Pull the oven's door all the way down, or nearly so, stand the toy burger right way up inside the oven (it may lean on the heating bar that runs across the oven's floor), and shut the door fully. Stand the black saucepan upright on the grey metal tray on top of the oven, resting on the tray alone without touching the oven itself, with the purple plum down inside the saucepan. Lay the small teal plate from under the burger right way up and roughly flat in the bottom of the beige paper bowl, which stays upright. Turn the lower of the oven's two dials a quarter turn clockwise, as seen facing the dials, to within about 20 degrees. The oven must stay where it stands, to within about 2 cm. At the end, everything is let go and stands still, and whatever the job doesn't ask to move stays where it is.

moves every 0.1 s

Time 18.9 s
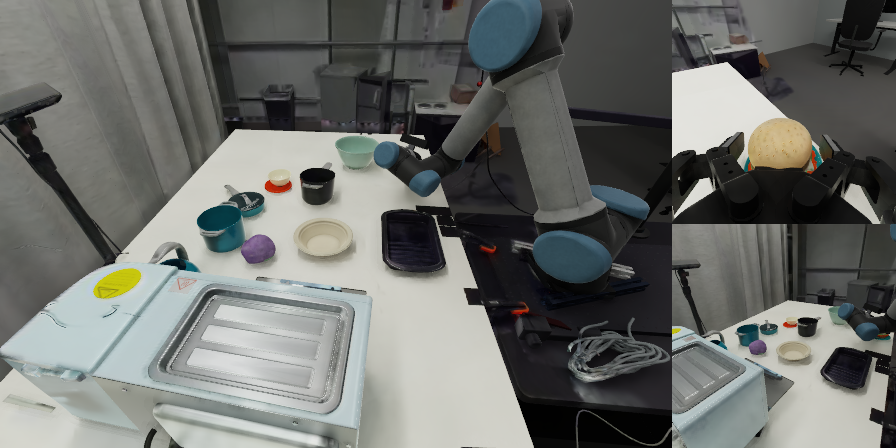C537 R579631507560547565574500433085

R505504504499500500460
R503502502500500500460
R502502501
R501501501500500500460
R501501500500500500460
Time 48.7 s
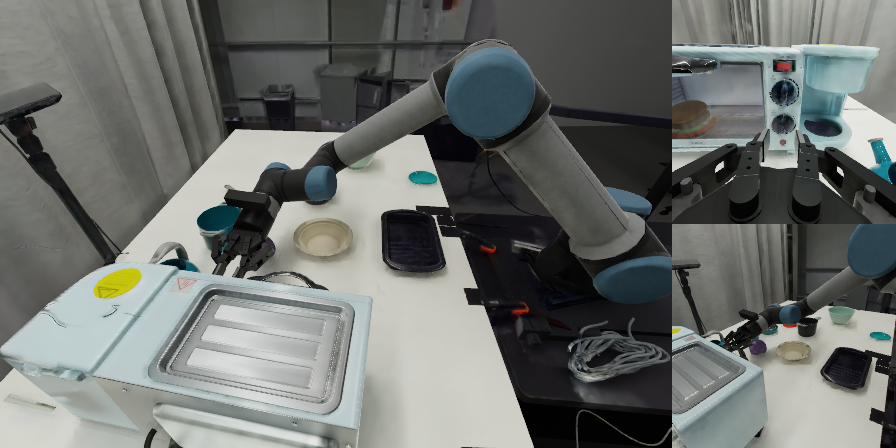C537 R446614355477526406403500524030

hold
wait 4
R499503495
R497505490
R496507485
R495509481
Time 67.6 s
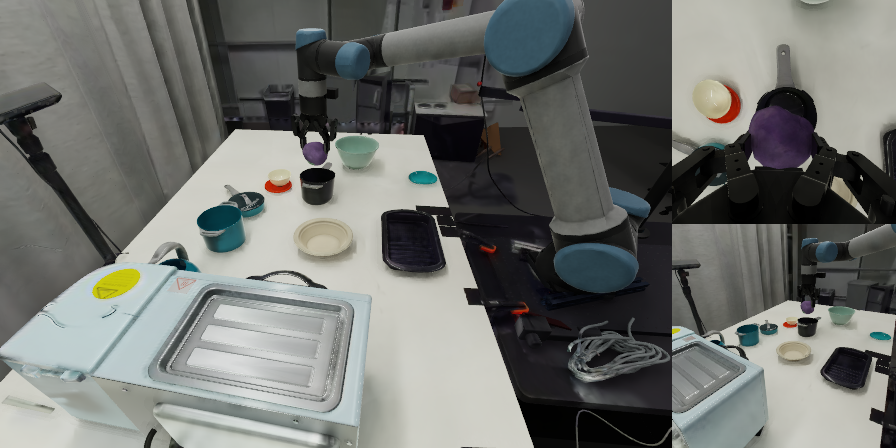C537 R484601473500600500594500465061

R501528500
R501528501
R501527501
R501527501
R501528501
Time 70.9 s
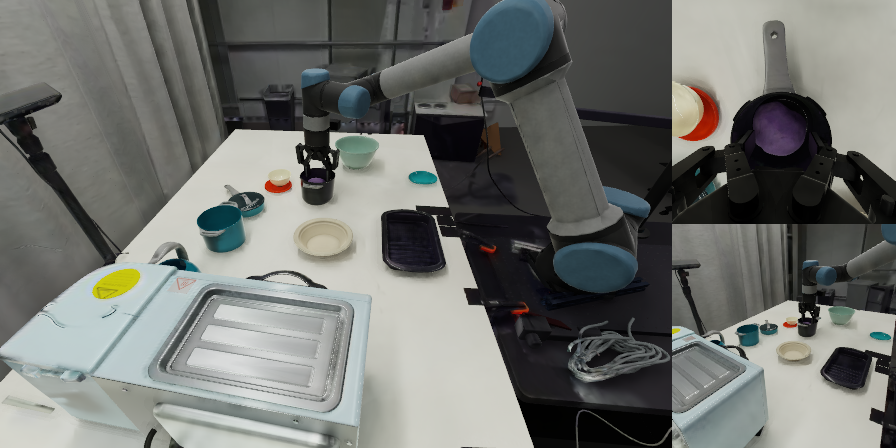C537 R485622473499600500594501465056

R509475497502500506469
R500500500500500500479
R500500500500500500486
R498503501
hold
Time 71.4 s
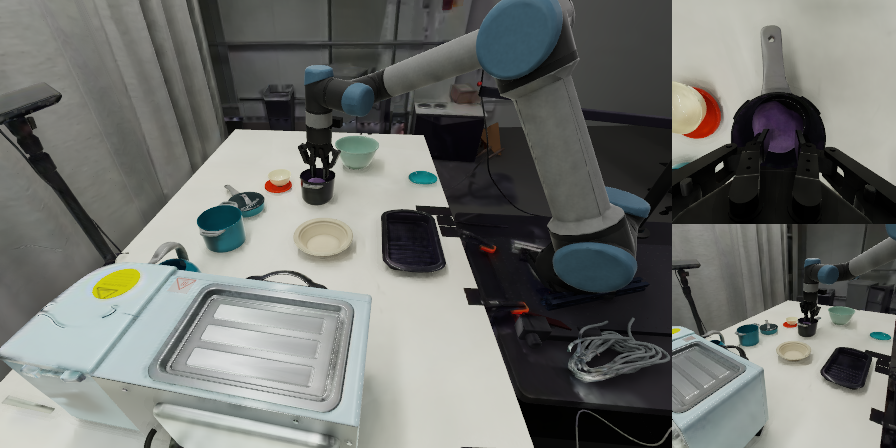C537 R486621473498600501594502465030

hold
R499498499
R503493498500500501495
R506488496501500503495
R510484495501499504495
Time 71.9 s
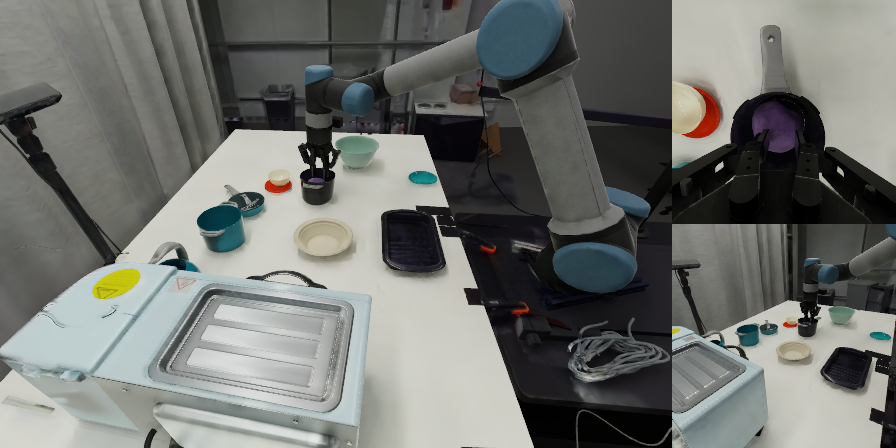C537 R487620473497600501594503465028

R512481495502499505490
R511483496501499504500
R511486496501500503500
R511490496
R512493496501500501504
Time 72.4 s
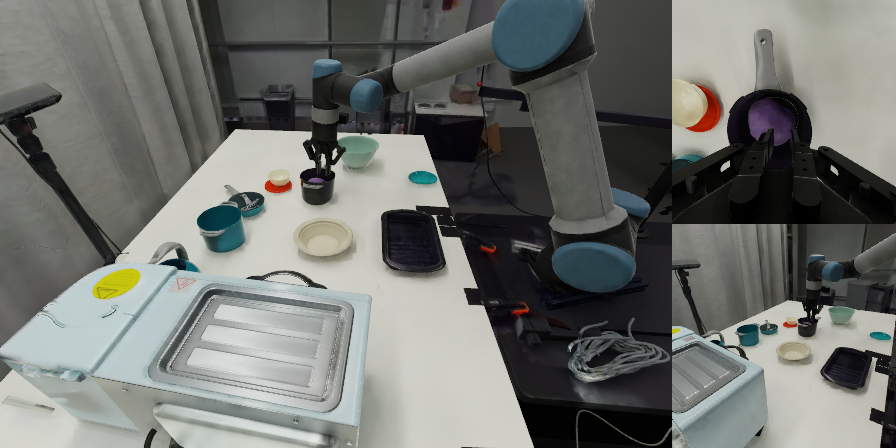C537 R490617471494600502594506465020

R512495497501500501505
R511496497500500501505
R511496498500500501505
R510496498
R509497498
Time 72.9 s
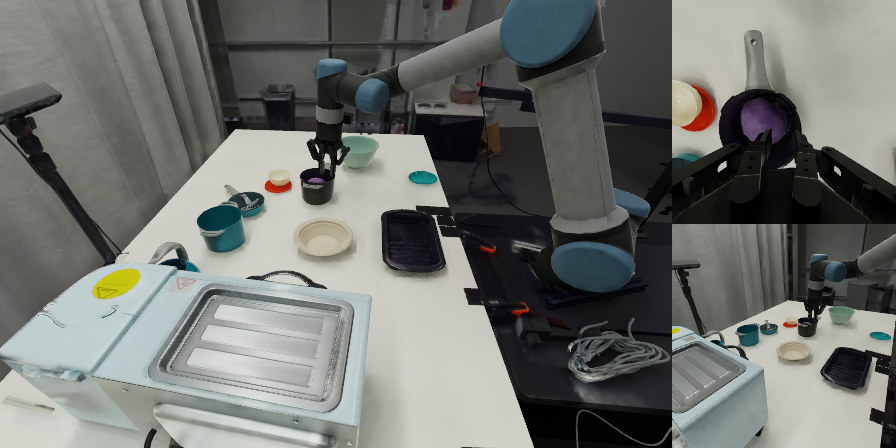C537 R493616470494600502594506465025

R508497498
R507497498
R507497498
R506497499
R506497499
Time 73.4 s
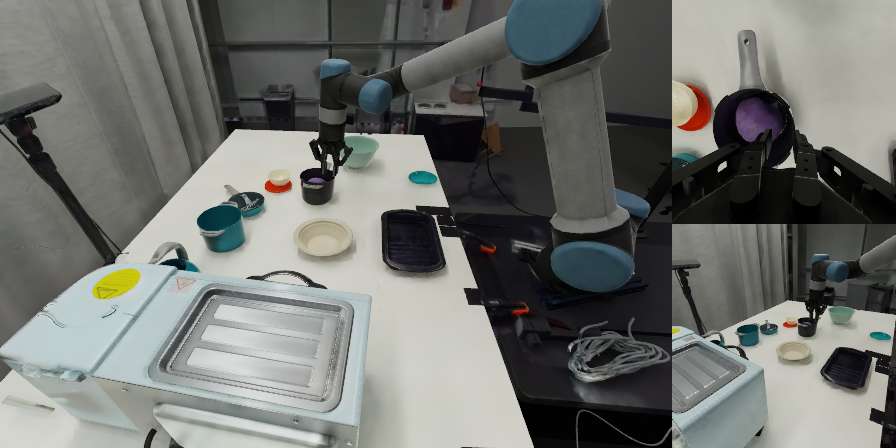C537 R495616470494600502594507465025

R505496499
R505496499
R505496499
R505497499
R505497499
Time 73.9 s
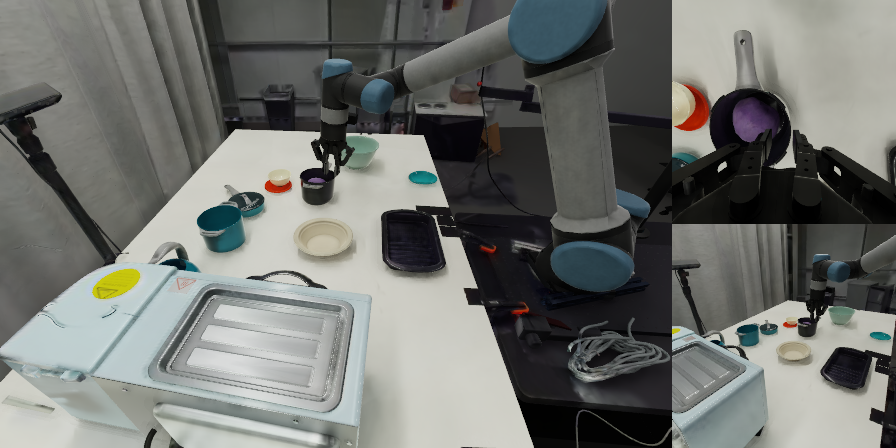C537 R496616469494600502594507465025

R505497499
R505497499
R505497499
R505497500
R504497500
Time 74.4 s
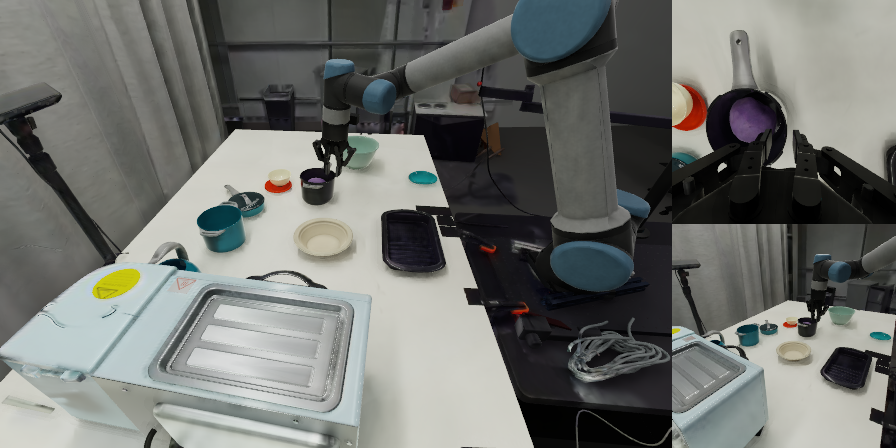C537 R497616469494600502594507465025

R503497500
R502497500
R501497500
R501497501
R501498501
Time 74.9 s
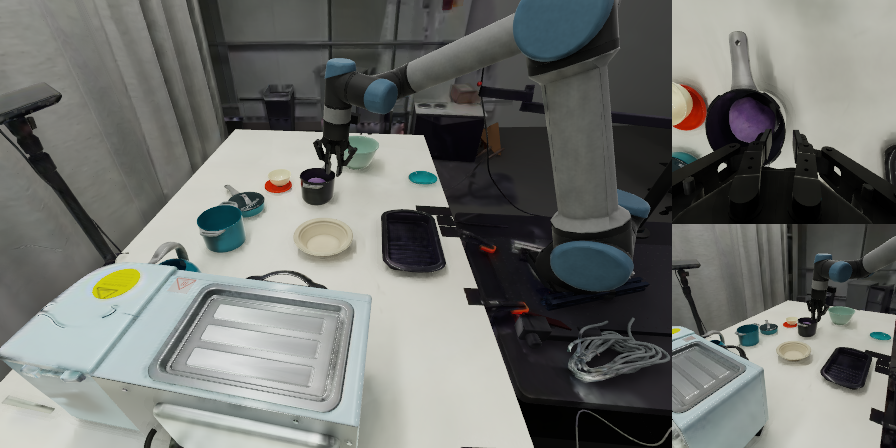C537 R498616469493600502594507465025

R500498500
R500499500
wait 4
R500507500
R499513500
R499519500
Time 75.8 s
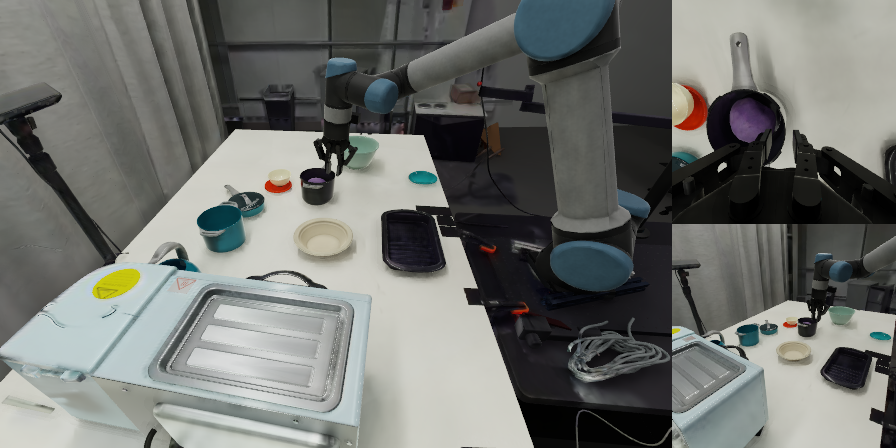C537 R498616469493600502594507465025

R499523500
R499524500
R500521500
R500518500
R500514499500500499475
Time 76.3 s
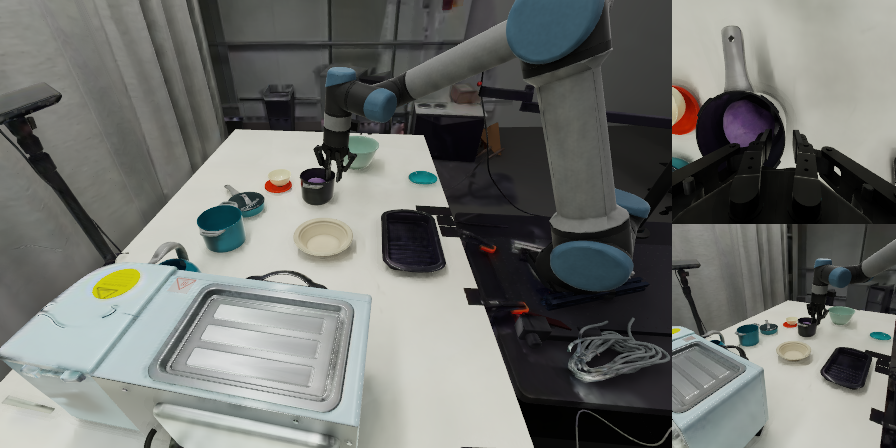C537 R497621469493600502594508465025

R500510499500500499475
R500507499500500499475
R500505499
R500505499500500500486
R500504499500500500495
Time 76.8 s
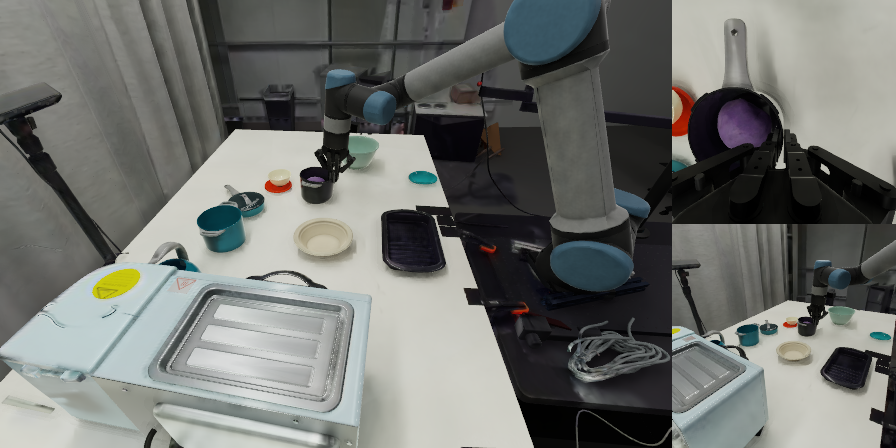C537 R497622469493600503594507465005

R500504499500500500495
R501504499499500499495
R501504499
R501504498
R501504498
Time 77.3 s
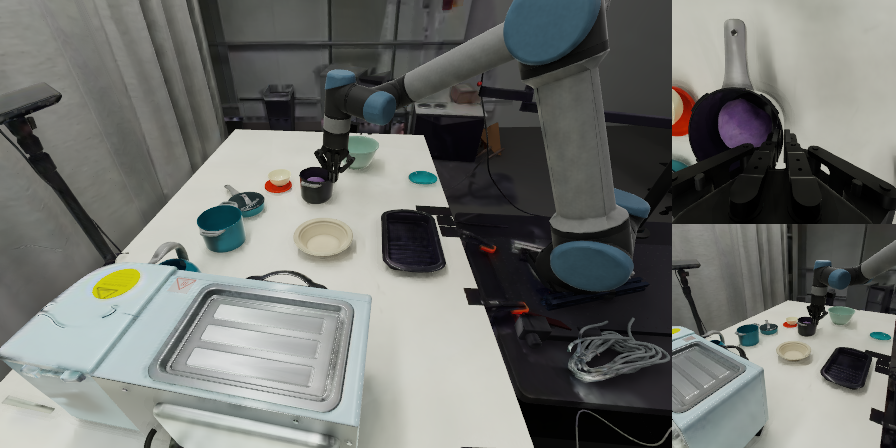C537 R497622469493600503594508466005

R501504498
R501498499
R501492499
R501486499
R501480499
R500475500
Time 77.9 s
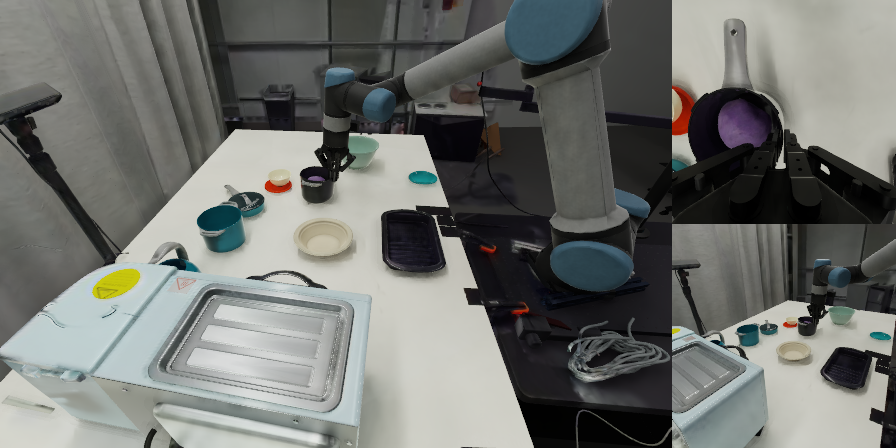C537 R498621469494600502594506465005

R499472500
R499471500
R499474501
R499480501
R499485501
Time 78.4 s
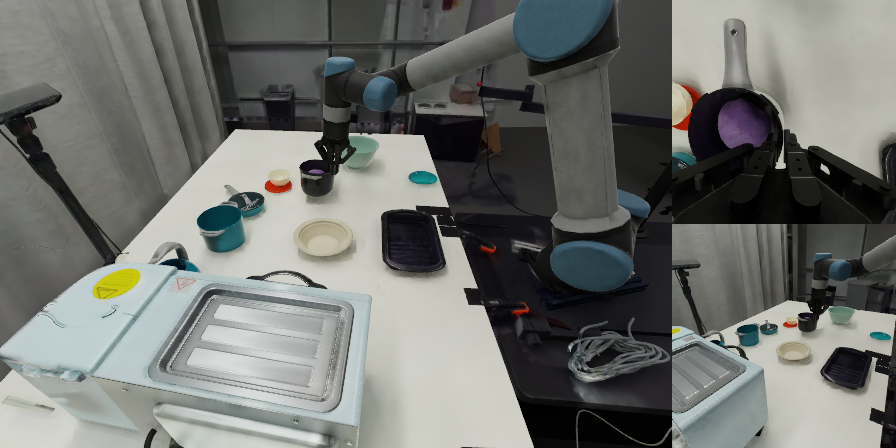C537 R498615469494600501594506465005

R499490501
R499492501
R499494501
R499496500
R499498500
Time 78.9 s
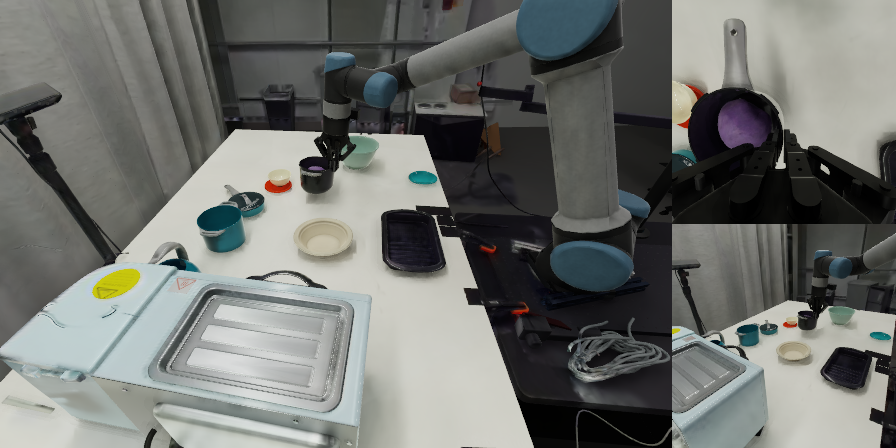C537 R497612469494600502594506465005

hold
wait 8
R494498492500497500495
R478488469500489500495
R456472433500478500495
R434453388500464500495
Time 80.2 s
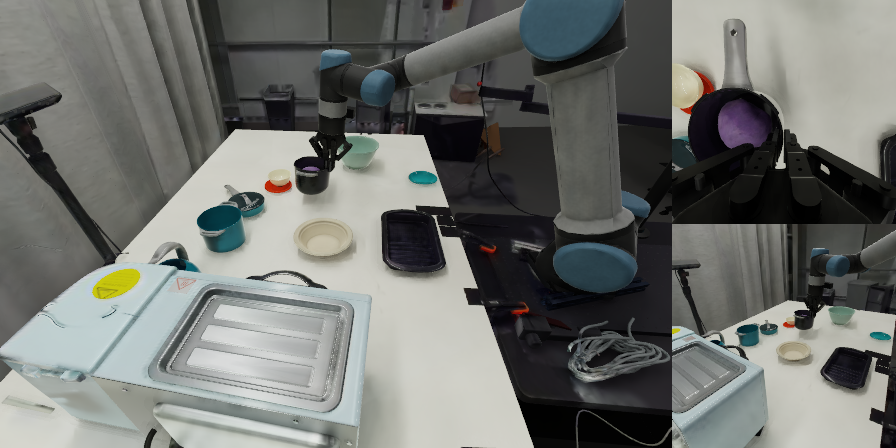C537 R493609462493600502596507473005

R442458399500468500495
R435444361500459500495
R453457392500468500495
R451442351500458500495
R466454382500468500495
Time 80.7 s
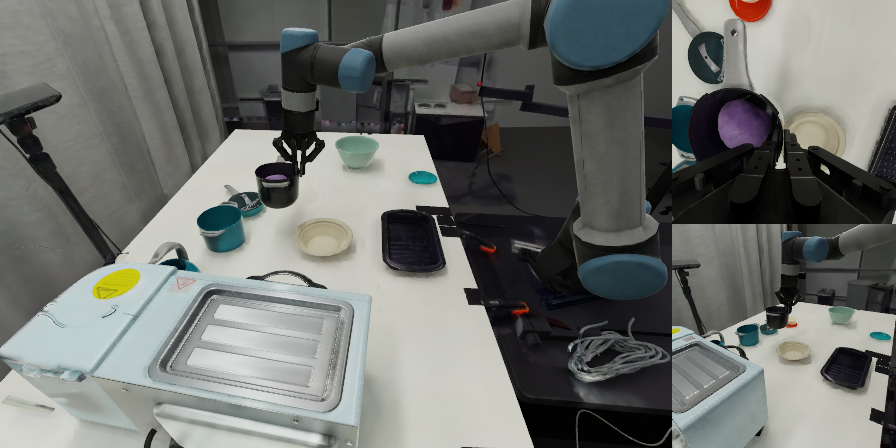C537 R475594426493600499599507511005

R469438338500457500495
R480452373500466500495
R488464404500475499495
R496452370500466499495
R500462399500474499495
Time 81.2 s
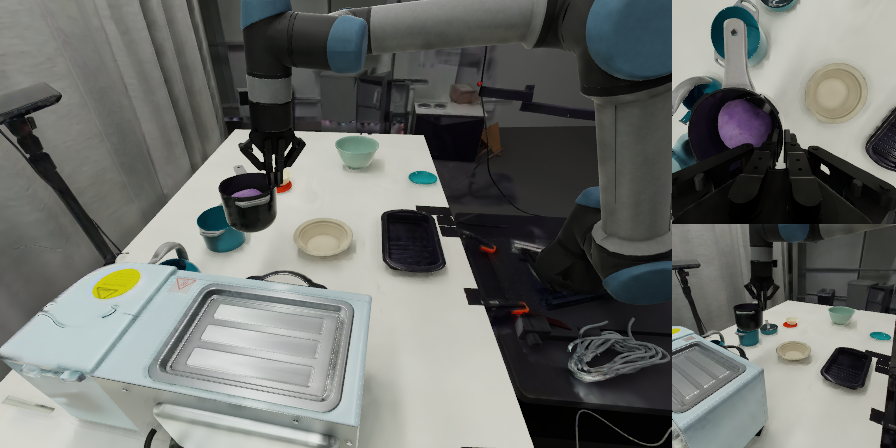C537 R469580388494600497590507544005

R511445353500462500495
R512456384500470500495
R526446356500462500495
R523459391500471500495
R535453377500467500495
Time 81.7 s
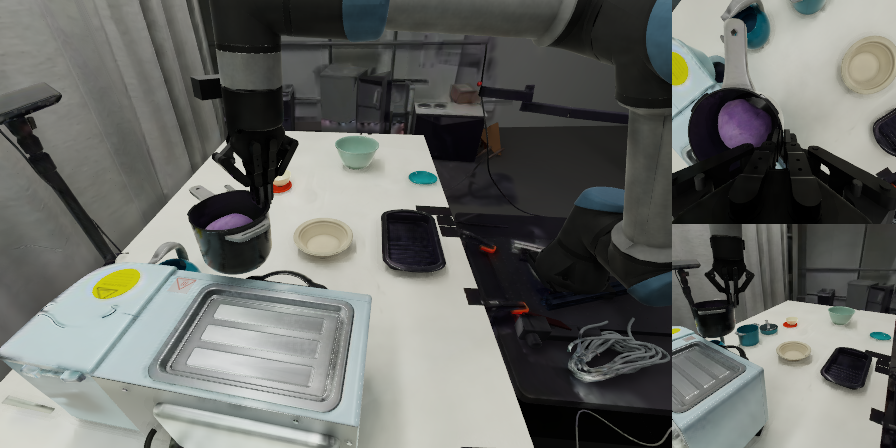C537 R473565350495600495570507571005

R528465410500476500495
R534464408500475500495
R531471425500479500495
R524479446500485500495
R516487465500490500495
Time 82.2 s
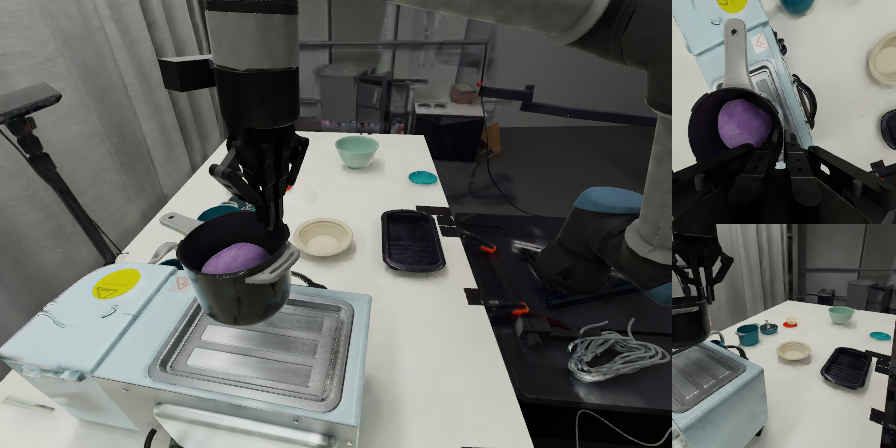C537 R482556325496600494551507586005

R509493481500494500495
R504496491500497500495
R502498496
R501499498
hold
